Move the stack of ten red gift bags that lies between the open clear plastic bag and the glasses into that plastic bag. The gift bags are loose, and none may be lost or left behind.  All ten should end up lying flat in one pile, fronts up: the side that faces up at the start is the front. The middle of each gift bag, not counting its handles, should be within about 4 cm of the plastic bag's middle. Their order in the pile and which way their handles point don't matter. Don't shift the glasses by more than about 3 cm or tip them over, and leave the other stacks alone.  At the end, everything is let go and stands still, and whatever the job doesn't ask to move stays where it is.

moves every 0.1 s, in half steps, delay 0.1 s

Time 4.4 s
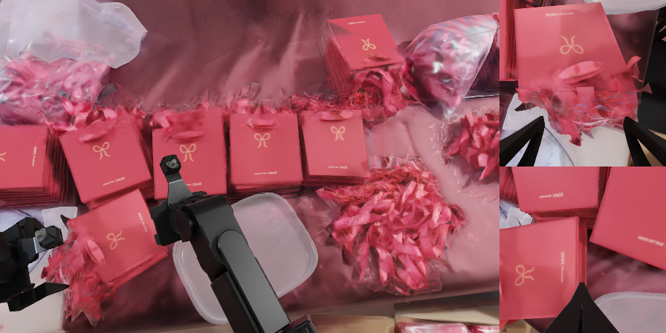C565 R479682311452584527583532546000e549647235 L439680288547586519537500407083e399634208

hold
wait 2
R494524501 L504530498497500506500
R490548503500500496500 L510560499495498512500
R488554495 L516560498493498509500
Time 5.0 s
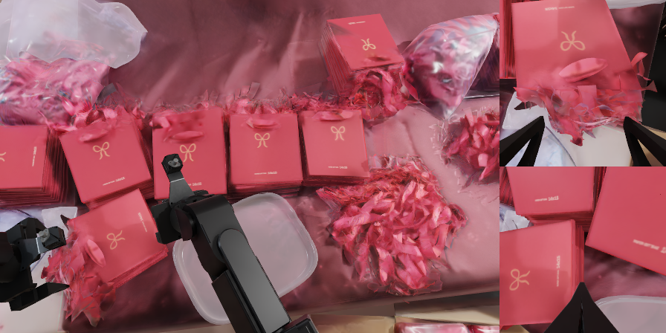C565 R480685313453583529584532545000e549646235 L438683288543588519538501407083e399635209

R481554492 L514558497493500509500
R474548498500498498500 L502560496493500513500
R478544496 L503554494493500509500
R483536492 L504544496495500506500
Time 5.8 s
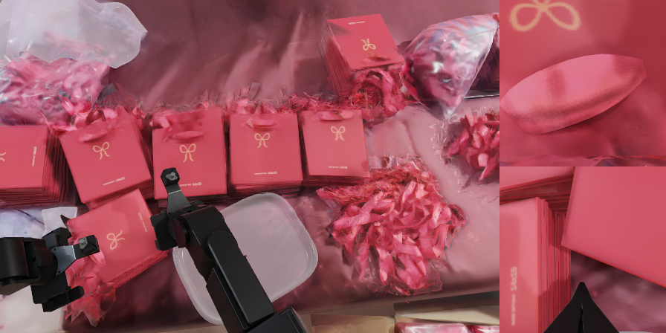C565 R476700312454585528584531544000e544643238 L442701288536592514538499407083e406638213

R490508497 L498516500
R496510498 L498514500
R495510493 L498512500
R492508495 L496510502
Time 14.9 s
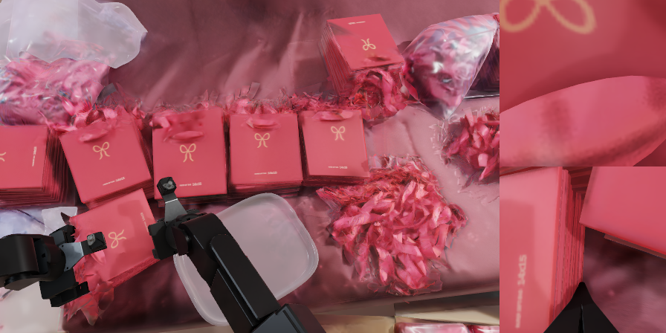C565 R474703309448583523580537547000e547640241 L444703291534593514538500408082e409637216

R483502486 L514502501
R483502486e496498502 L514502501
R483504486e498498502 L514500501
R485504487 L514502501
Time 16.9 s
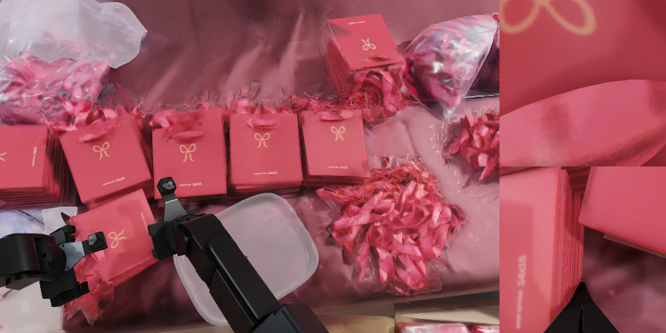C565 R474703309449583524581537546000e548639241 L444703291533594514538500408082e409637216

R483490488 L520494504
R483488488 L518492504
R483486490 L520490504
R483484492e504494504 L518488504
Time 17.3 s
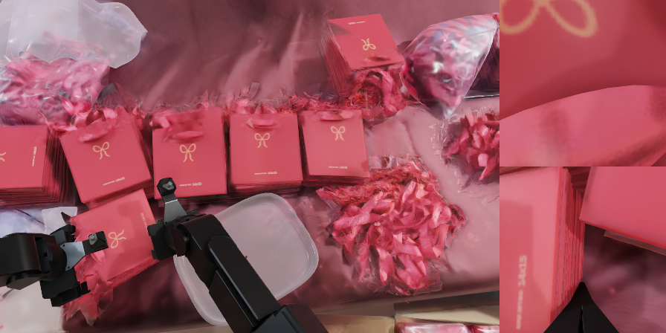C565 R474703308450583523581537545000e548639241 L444703291532594513539500408082e409637216

R482482494e503492506 L518486504503502494500
R484476496504494500500 L518482506505502494500
R482472498 L516478506505500494500
R482464500504496504500 L516470506505500494500
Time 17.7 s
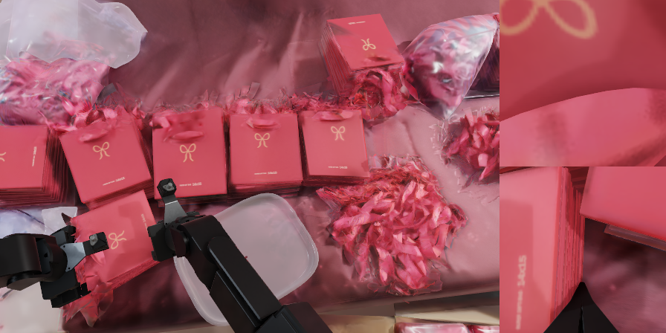C565 R475703308450584523582536545000e549639242 L444703290532594513539499408082e409638216

R482458502503496506500 L511464509505502494500
R482450502505496507500 L507458511506502497500
R482446504505496507500 L505460507504502496500
R482454504505496507500 L505468509506502497500
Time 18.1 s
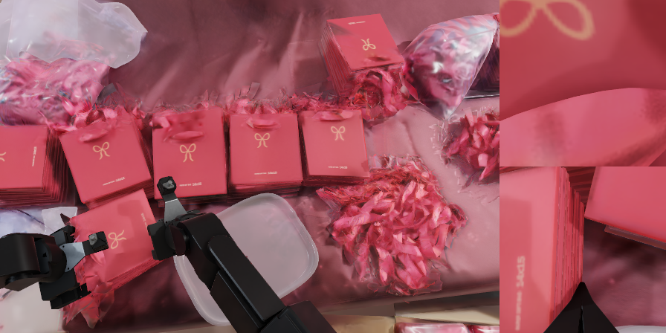C565 R475700307451584522582536545000e550639242 L445699289533594512539498408082e409639215

R482466504505498507500 L505478509506502497500
R482472504505498507500 L505484507
R482474502503496506500 L505484507
R482474502503496506500 L507484507
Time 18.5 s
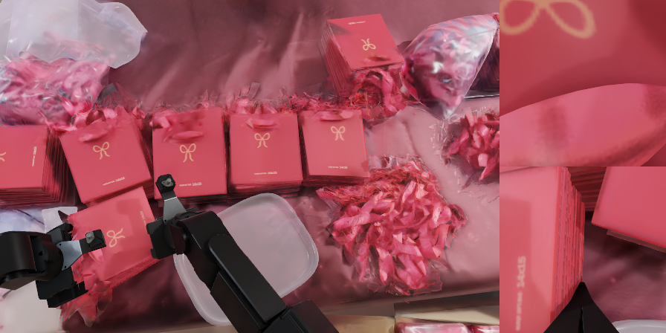C565 R475698307451584522581536546000e551639242 L444698290533593513539499408082e408639214

R484474502503498506500 L507484509
R484480500503498506500 L507488507
R484482500 L508494503
R484482500 L508496501
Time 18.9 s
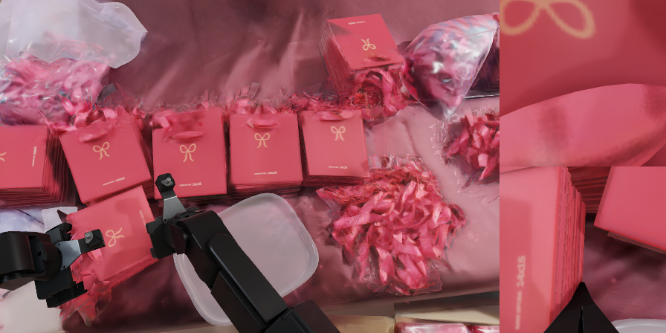C565 R475697308450584523581536546000e552639242 L444697290533593514539500408082e408639214

R486484501 L508496501
R484484500 L508496503
R484484498 L508494503
R484484498 L508496501
R484484498 L508496501
R486484499 L508496501
R484484498 L508496501
R484486498 L508496501
R484486498 L508494503
R484486498 L508494503
R484486498 L508496501
R484486498 L508498501
R484486498 L508496501
R482476496 L510486501
R480464496 L514474501500502496500
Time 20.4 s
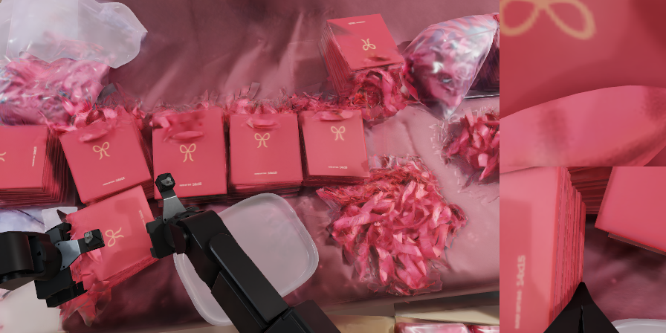C565 R475696308450584523581536546000e552639242 L444697290533593514539500408082e408639214

R478454494 L514464503503502494500
R477450492502496504500 L516460502505502492500
R479444486503496506500 L517456496507502493500
R482442482503496506500 L519452492507502491500
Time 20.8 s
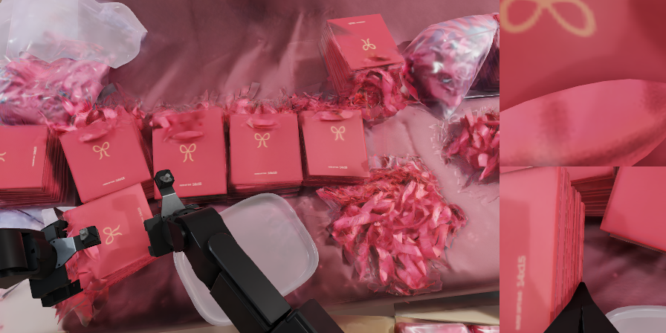C565 R475690307451584523582536544000e555639242 L444690289536592514540499408082e406639212

R493442473503496506500 L531450487507504491500
R503446468504496504500 L540452484507504493500
R525458470506496505500 L562462486507506495500
R539468474506496505500 L573472489504508496500
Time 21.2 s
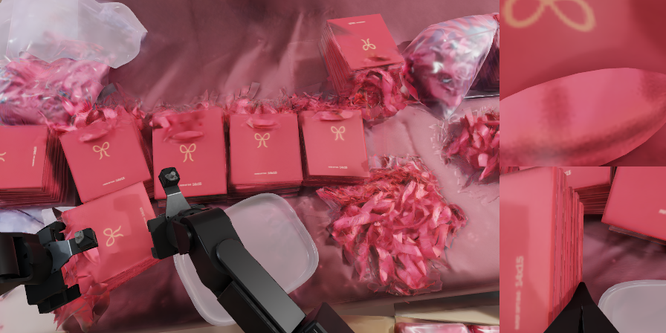C565 R479683304450584523582537544000e561641240 L448683286539591516539499408082e405640209

R552482479 L589484492502508496500e515500515
R562490486502500502500 L597490497502508496500e520496524
R530494485 L564488498504510500500
R529492487 L564484502504508498500
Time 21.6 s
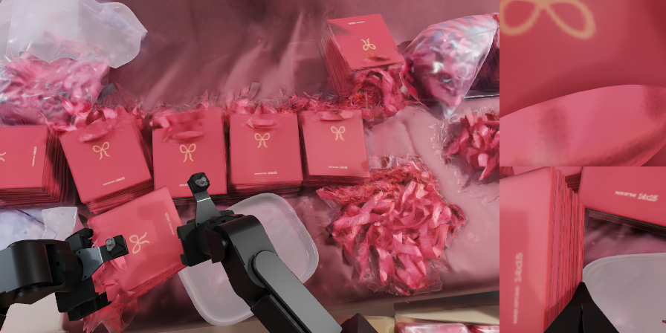C565 R493681301451584524583536543000e573643236 L461682284540590515538498408082e408642210

R543490488502500504500 L576486501504508498500
R535494489 L572488501504508498500e518490526
R539502488 L574490499502508498500e517486530
R538496486500498504500 L570488501502510500500
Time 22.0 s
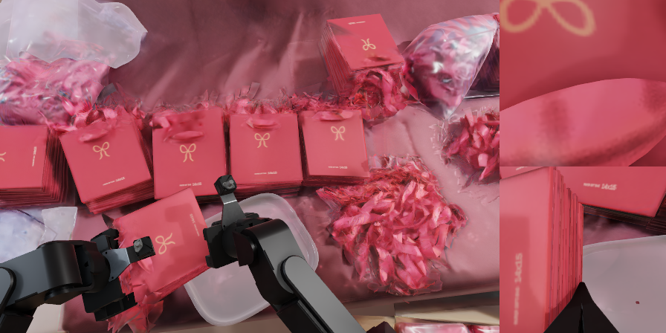C565 R502681301451583525583536542000e581644233 L471683284539591514537499407082e411643213

R527492489 L562486504504508496500
R539498494 L574490505504508496500
R543500492 L578494507502508498500
R535500495500500502500 L570490505502508496500e527488533
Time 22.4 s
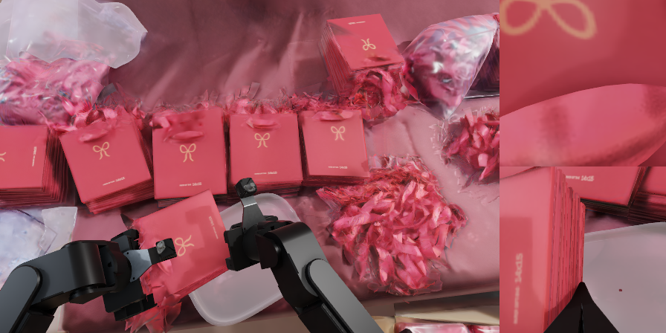C565 R512680301450583526583537542000e588644230 L480683284540591514535499406082e415642216

R537502495 L572492507502508498500e531484535
R535500493502498504500 L570496507502508500500
R527498495 L564496506502506498500
R535516495 L570506505500506496500
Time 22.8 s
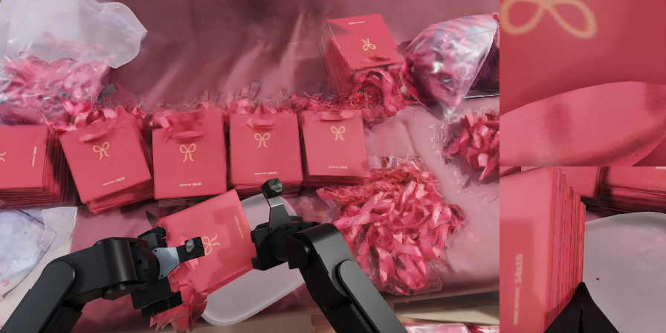C565 R521681301451583527584536540000e594643228 L489683285540590514533499406082e420642220

R530524497500498504500 L565518512
R526524497e510510483 L562512506500506498500
R529536495e508512483 L564516506500508498500
R526542500 L561526512502506498500
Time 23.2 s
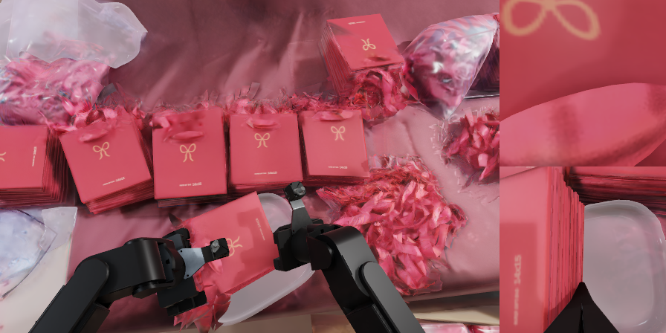C565 R530686302451582528584537539000e599643224 L498688287540590514532500405082e428643223

R520534498 L556518505
R511540493496502500500 L546522502
R496538496 L532528505
R493536493 L528526503
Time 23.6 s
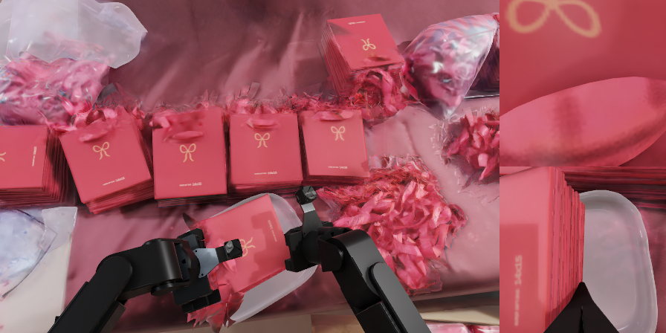C565 R536692303452583529585536538000e599644223 L504695288542590513532500405082e432643225

R489536491 L522522500
R483532492 L518518500
R483532492 L516516500
R483526492 L516512498
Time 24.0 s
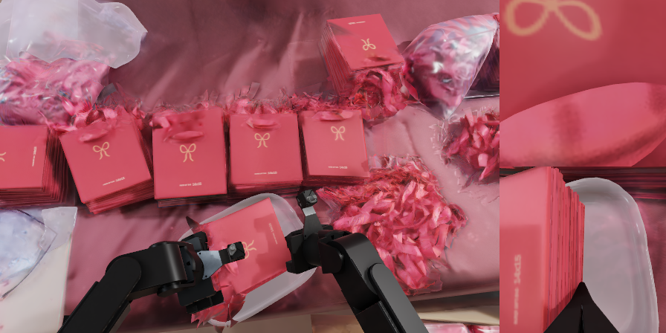C565 R536697304451582529585537538000e599645223 L504700288541590513532499405082e434643226

R485524491 L516510498
R487524491 L516510498
R487524491 L516510498
R489526491 L514510497
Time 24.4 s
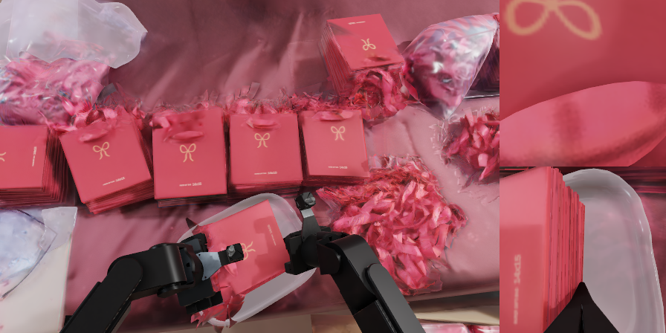C565 R536700304451582529585538538000e598645223 L504702289542590513532499405082e435643226

R487522491 L515510495
R487516491 L515508495
R485510491 L515508493
R485510491 L515508493
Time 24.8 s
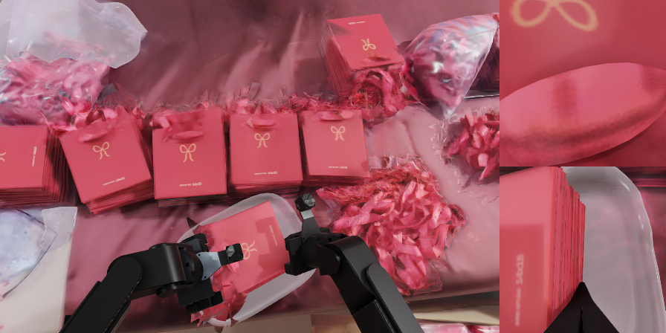C565 R536701304451582529585538537000e597645223 L504702289543589513531499405082e435643226

R485510491 L515508493
R485510491 L515508493
R487508491 L515508493
R487508491 L515510493
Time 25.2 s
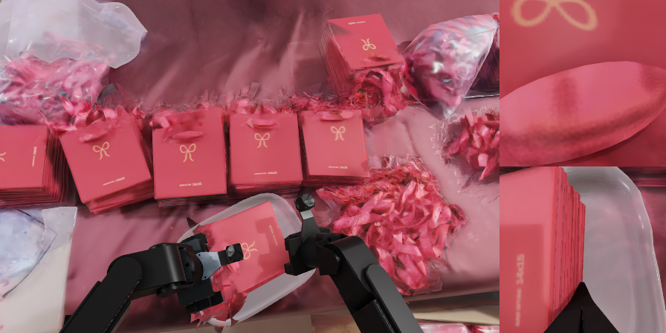C565 R536702304451582529585537538000e597645223 L504702289543589513531499405082e435643226

R487508491 L515508493
R487508491 L515508493
R485508491 L515508493
R485508491 L515508493
R487508491 L515508493
R485508491 L515508493
R495504493 L507506491498504504500
R500500496 L499504488497504506500
L499504490499504506500
R510498503 L495502491
R516494506 L491500491
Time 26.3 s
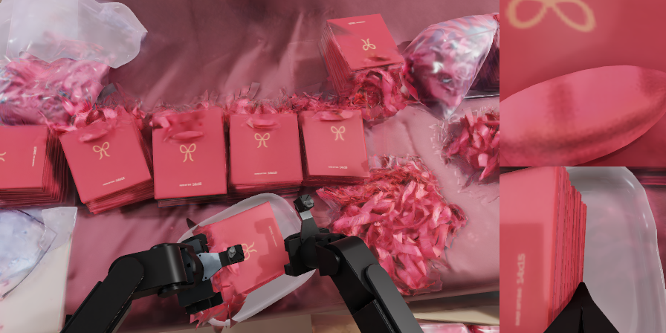C565 R536702303450582528584538539000e597645223 L504702288541591513530500405082e435643226

R519494508 L489500491500502504500
R525494510 L487500493
R533494513 L484500494
R535492515 L482502494
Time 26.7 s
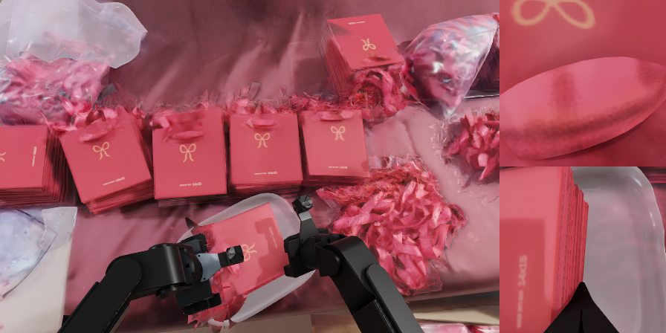C565 R536702302449582526583538540000e597645223 L503700288540591513529501404082e434643226

R535492515 L484506496
R534492517502506498500 L484508496
R533492517 L484510496
R533494515500506498500 L484508496
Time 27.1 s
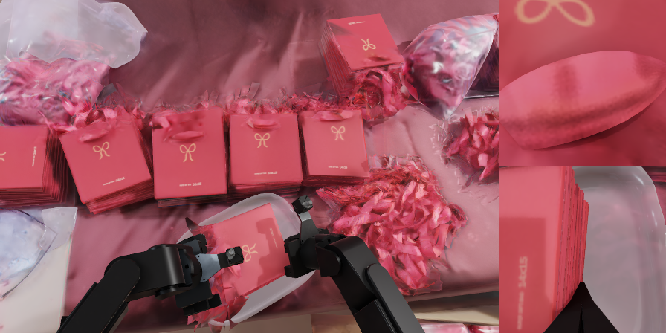C565 R536702302449582526582539541000e598645223 L503700288541590513529501404082e433643225

R533494515500506496500 L484510496
R533494515500506496500 L488508497
R527492515 L490506499
R519498508 L490506499
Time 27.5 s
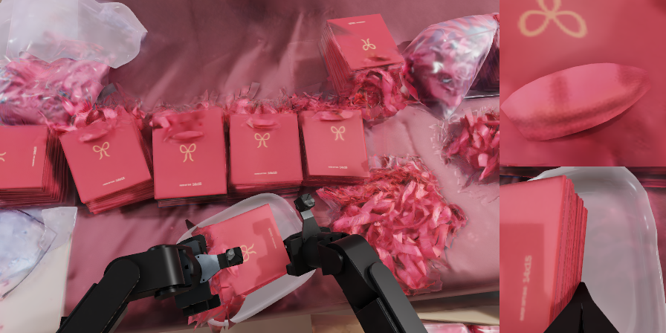C565 R537701303449582527583538541000e598645223 L503700287540591513529501404082e433643225

R512504501 L490506499
R508504501 L492506499
R506502501 L496504500
R504502500 L498504500
